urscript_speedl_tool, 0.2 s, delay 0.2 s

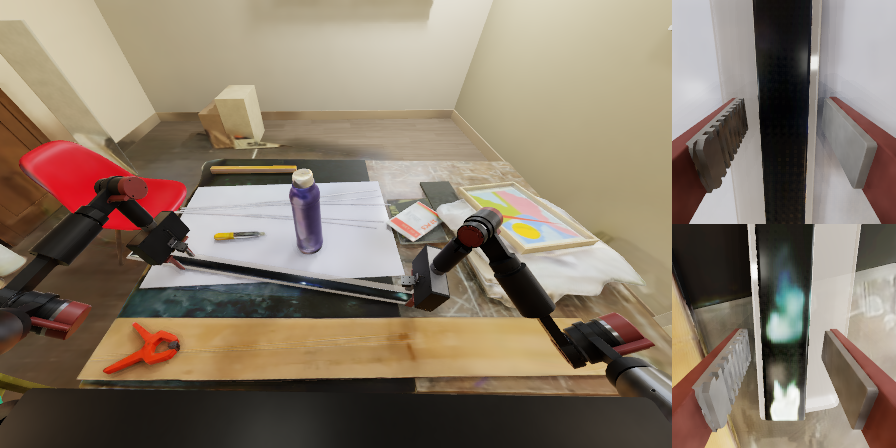R 217 633 304, -18 98 3, 18 0 98, 42. L -498 635 431, 18 98 -4, -18 -1 -98, 44. Base. Head 0 47. Camera 659, 0 73 68, 100 0 0

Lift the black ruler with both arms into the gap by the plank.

speedl(in_tool([0.000, 0.000, 0.000, 0.00, 0.00, 0.00]), a=5) # right
rq_move(163) # right
speedl(in_tool([0.000, 0.000, 0.000, 0.00, 0.00, 0.00]), a=5) # left
rq_move(155) # left
set_base([0.000, 0.000, 0.00])
set_head([0.00, 0.00])
